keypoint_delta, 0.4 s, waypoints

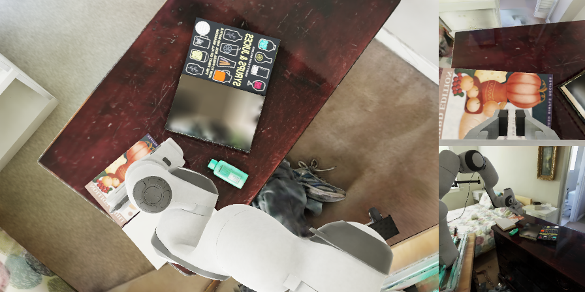R -179 1254 109, -21 95 24, 71 -2 70, 8. Camera 1340, 0 99 13, 100 0 0

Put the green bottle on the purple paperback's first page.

R644499523516512409558512499
